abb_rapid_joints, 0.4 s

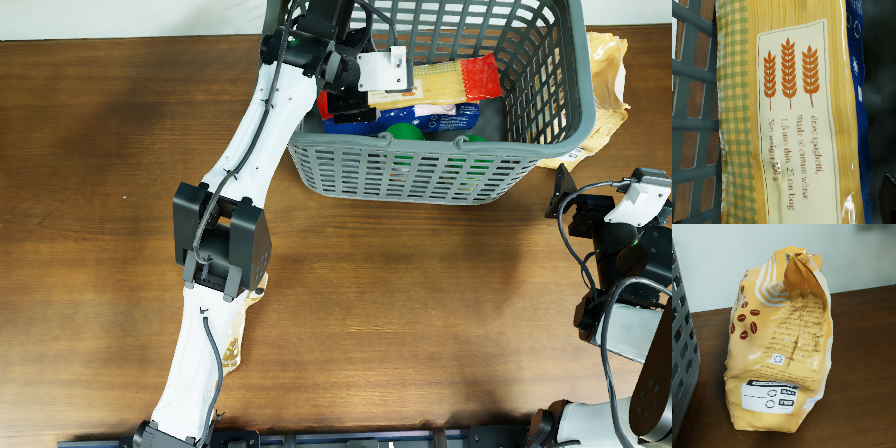R joints -25 92 18 62 -17 2, 379 -367 131, 97 -12 -19, -13 -99 -7, 118. L joints -23 147 144 -56 21 67, 553 -31 136, 33 -52 -79, -94 -6 -35, 97. Camera 26 36 893, 36 0 -93, -2 -100 -1
T_ROB_R: MoveAbsJ [-24.6,92.2,18.3,61.9,-17.0,1.8], vmax, fine, tool0;
T_ROB_R: g_MoveTo 118.5;
T_ROB_L: MoveAbsJ [-22.6,146.9,144.2,-55.6,20.7,66.9], vmax, fine, tool0;
T_ROB_L: g_MoveTo 96.8;

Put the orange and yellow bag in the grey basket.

T_ROB_R: MoveAbsJ [-20.1,110.6,29.2,69.5,-11.5,3.3], vmax, fine, tool0;
T_ROB_R: g_MoveTo 119.2;
T_ROB_L: MoveAbsJ [-22.6,146.9,143.0,-55.7,19.9,67.0], vmax, fine, tool0;
T_ROB_L: g_MoveTo 98.1;
